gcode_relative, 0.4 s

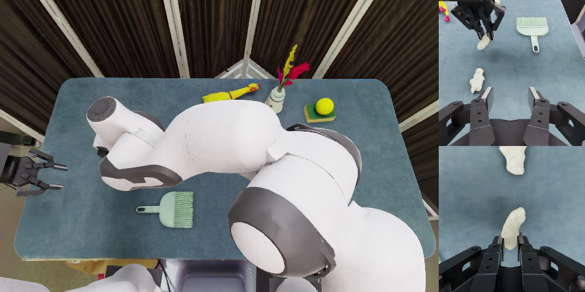R 391 273 56, -4 -1 -100, 100 -4 -4, 15. L 299 486 140, 6 -70 -71, -100 -8 0, 46. Camera 154 4 835, 38 2 -93, 7 -100 1

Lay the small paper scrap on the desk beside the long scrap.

T1 G91 G1 X-0.3 Y0.1 Z-12.5 A0.1 B-0.2 C0.0 S0.0
T2 G91 G1 X-0.8 Y-1.1 Z-0.4 A-0.2 B0.0 C-0.1 S45.8
